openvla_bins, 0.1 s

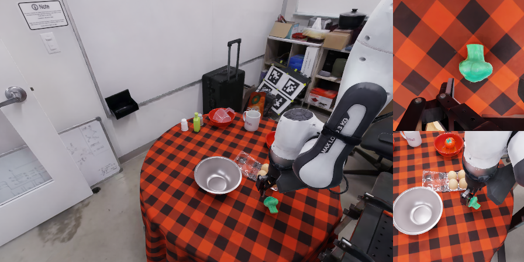R 279 228 733, 3 80 60, -99 13 -11, 79. Camera 733, -4 -79 -61

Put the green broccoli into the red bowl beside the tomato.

128 128 128 128 128 128 228
